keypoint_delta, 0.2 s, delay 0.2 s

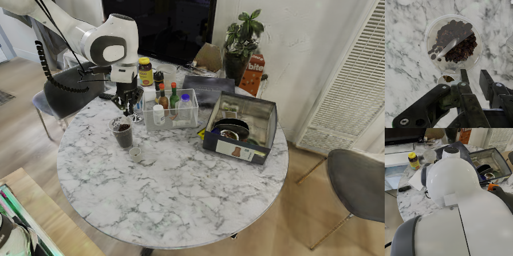R -239 551 648, -12 99 -9, 67 15 73, 22. Camera 735, 2 70 71, 100 -3 0

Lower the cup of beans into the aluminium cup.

R498514528502500498500500488
